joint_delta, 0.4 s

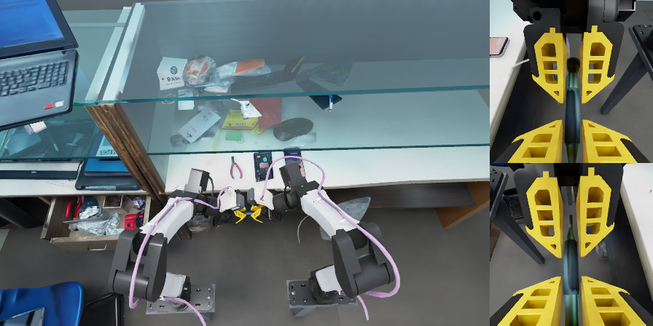R joints 16 81 46 -34 -49 -62, 231 -23 91, 1 79 -62, 100 -3 -2, 13. L joints -14 83 43 -28 56 63, 232 16 93, -1 -86 -51, -100 1 1, 13. Camera -132 -1 956, 54 0 -84, -4 -100 -3

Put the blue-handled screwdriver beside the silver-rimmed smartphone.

R500500500500500500495 L500500500500500496533
